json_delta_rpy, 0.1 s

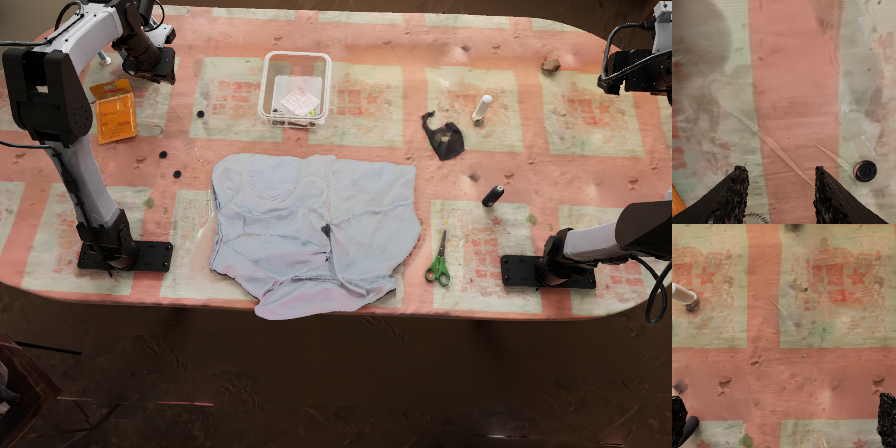R 275 -514 306, 47 -1 -88, -1 -100 1, 94. L 421 427 81, 17 -4 -99, -10 -99 2, 35. Camera -266 -6 962, 35 1 -94, 4 -100 0

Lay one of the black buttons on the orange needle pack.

{"left": {"position": {"x": -5.9, "y": -12.6, "z": -4.8}, "rotation": {"roll": -0.1, "pitch": 1.2, "yaw": -0.3}, "grip": 0.38}}
